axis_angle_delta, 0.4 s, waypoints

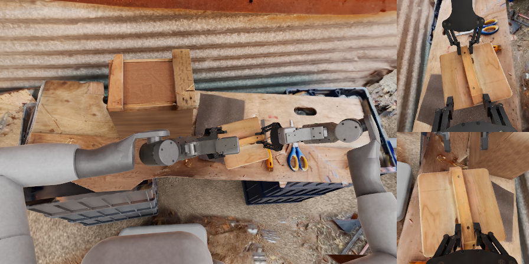R 417 -315 142, 20 70 -68, 92 10 38, 20. L 394 -189 176, 32 -76 -56, -92 -10 -38, 48. Camera 118 -10 889, 39 -13 -91, -6 -99 12

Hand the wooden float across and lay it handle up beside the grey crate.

right position: 0.0 0.0 0.2; rotation: 0.18 -0.84 0.52 0.4; gripper: 0.0
left position: 0.1 0.1 -0.2; rotation: 0.30 0.51 0.80 0.2; gripper: 4.7
